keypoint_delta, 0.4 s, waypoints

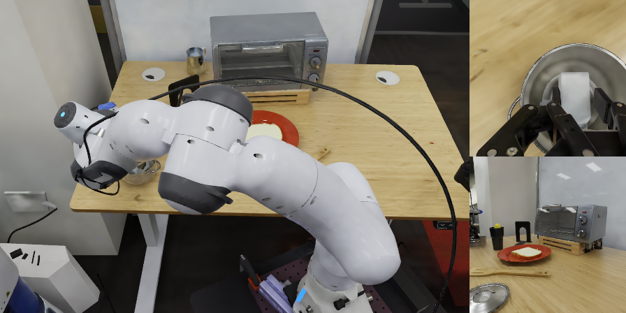R -296 925 833, 28 88 38, 82 -1 -58, 43. Camera 969, 0 73 68, 100 0 0

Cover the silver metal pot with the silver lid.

R580451491488509483491506488
